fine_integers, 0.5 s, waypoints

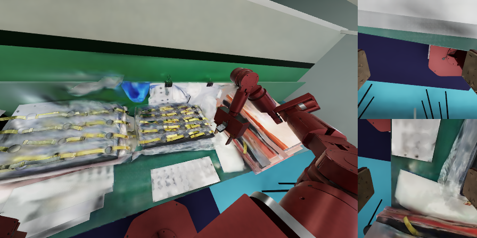R 352 -422 282, -20 3 -98, 98 -6 -20, 74. L 364 415 114, -19 -2 -98, 1 -100 2, 74. Base. Head -28 50. Camera 220 -36 683, 57 -40 -72, -44 -88 15
35156,-42176,28205,-21768,-20374,1883,7400,36355,41472,11401,31079,134,-2945,7391,0,0,0,-4859,8718

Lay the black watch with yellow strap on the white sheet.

49243,-41971,23856,-22210,-19572,-338,7400,36372,41486,11420,31078,127,-2954,7391,13,1,7,-4856,8712
